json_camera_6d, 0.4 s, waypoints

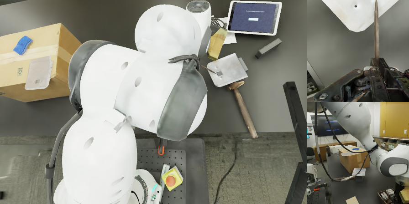R 221 -203 847, 22 30 93, -41 89 -19, 10. Camera 954, -20 -28 -94
{"arm": {"position": [0.221, -0.203, 0.847], "rotation": [0.885, 0.337, -0.322, -0.409, 0.893, -0.189], "gripper": 0.010}}

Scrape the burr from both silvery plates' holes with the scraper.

{"arm": {"position": [0.220, -0.204, 0.849], "rotation": [0.898, 0.320, -0.301, -0.386, 0.902, -0.195], "gripper": 0.000}}
